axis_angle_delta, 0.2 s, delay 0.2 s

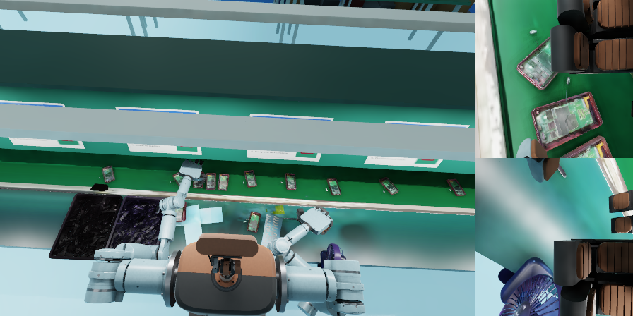R 330 -404 117, -14 -4 -99, -26 97 -1, 77, tips -75 -63 116, -93 -151 119, -71 -166 115, -14 -82 62, 5 -92 53. L 593 218 59, -11 21 -97, 97 24 -6, 116, tips -78 57 118, -105 186 106, -80 199 102, -12 82 61, 8 92 53. Camera -143 -18 1338, 57 0 -82, 4 -100 3

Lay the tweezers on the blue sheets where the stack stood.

right position: 3.8 1.4 -1.9; rotation: 0.10 0.35 0.93 12.1; gripper: 8.0; thumb: 0.0 0.0 0.0; index: 0.0 0.0 0.0; middle: 0.0 0.0 0.0; ring: 0.0 0.0 0.0; little: 0.0 0.0 0.0
left gripper: 12.0; thumb: 0.0 0.0 0.0; index: 0.0 -0.1 0.0; middle: 0.0 0.0 0.0; ring: 0.0 0.0 0.0; little: 0.0 0.0 0.0
